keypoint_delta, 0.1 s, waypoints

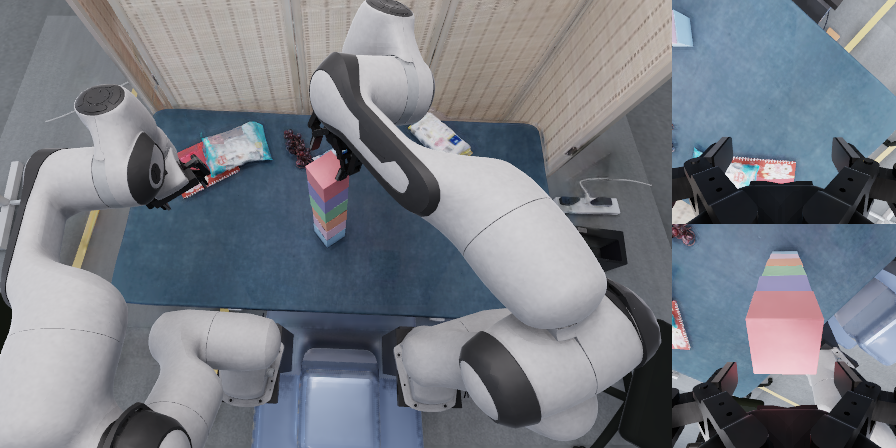R -15 678 400, -28 94 -21, 59 0 -81, 85. L -339 758 359, 0 100 1, -81 0 -59, 85. Camera 1123, 0 93 36, 100 0 0

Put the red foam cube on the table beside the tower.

R500521500500500500500500501 L500500501500499499501500498
